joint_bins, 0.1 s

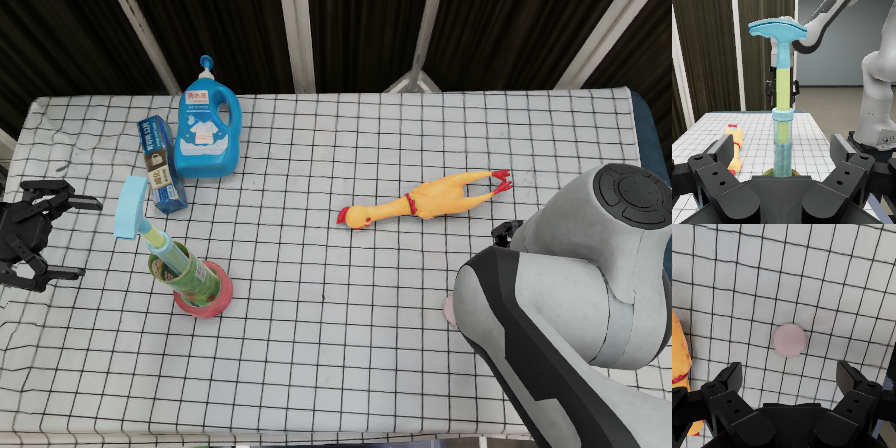R joints -8 -14 2 -153 1 139 31, 402 -287 180, 0 1 -100, -99 -14 0, 85. L joints 10 18 28 -121 -60 62 104, 428 290 304, -5 -100 -8, -100 5 0, 85. Camera 241 -44 852, 36 2 -93, 2 -100 -1

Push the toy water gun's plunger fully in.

128 128 128 128 128 128 128 255 128 128 128 128 128 128 128 255
